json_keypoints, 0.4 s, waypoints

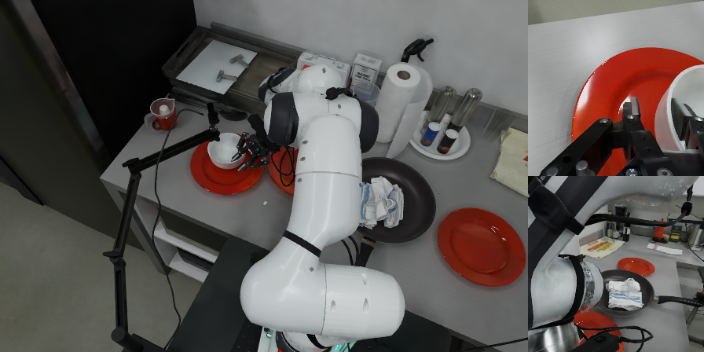R 456 387 69, -61 53 -60, 50 83 23, 34. Camera -210 11 1162, 50 21 -84, 40 -92 0
{"arm": {"points": [529.0, 323.9, 140.4, 442.8, 364.5, 62.5, 470.0, 410.0, 75.2]}}

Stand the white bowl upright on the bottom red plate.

{"arm": {"points": [563.7, 297.8, 210.2, 477.8, 338.5, 132.1, 504.6, 383.6, 144.8]}}
